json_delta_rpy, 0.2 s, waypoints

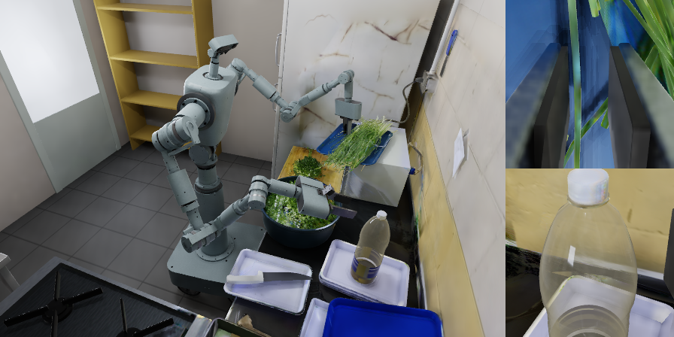R 655 -463 382, 93 19 -31, 20 -98 0, 60. L 681 302 272, 14 -7 -99, 72 -68 15, 14. Base. Head -17 49. Camera 526 -1263 1045, -19 80 -56, 97 23 0

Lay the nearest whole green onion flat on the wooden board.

{"right": {"position": {"x": 0.2, "y": 0.3, "z": 0.0}, "rotation": {"roll": 0.0, "pitch": -0.1, "yaw": 0.0}}, "left": {"position": {"x": 0.0, "y": 0.0, "z": -0.2}, "rotation": {"roll": 0.0, "pitch": -0.1, "yaw": 0.0}, "grip": 0.15}}
